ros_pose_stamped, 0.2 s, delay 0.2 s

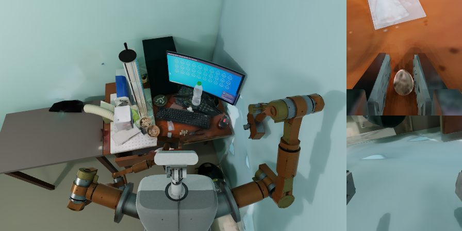R 372 -448 316, 4 0 -100, 100 -1 4, 64. L 498 42 20, 76 -12 -64, -15 -99 1, 13. Camera -165 -5 1384, 53 2 -85, -1 -100 -2
right_pose: {position: {x: 0.3719, y: -0.4478, z: 0.3156}, orientation: {x: 0.710, y: 0.704, z: 0.015, w: 0.015}}
right_gripper: {position: 0.0639}
left_pose: {position: {x: 0.4977, y: 0.0424, z: 0.0202}, orientation: {x: 0.903, y: -0.065, z: 0.424, w: 0.035}}
left_gripper: {position: 0.0133}

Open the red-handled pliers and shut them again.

right_pose: {position: {x: 0.3719, y: -0.4478, z: 0.3157}, orientation: {x: 0.710, y: 0.704, z: 0.015, w: 0.015}}
right_gripper: {position: 0.0000}
left_pose: {position: {x: 0.4976, y: 0.0414, z: 0.0275}, orientation: {x: 0.904, y: -0.065, z: 0.422, w: 0.037}}
left_gripper: {position: 0.0136}
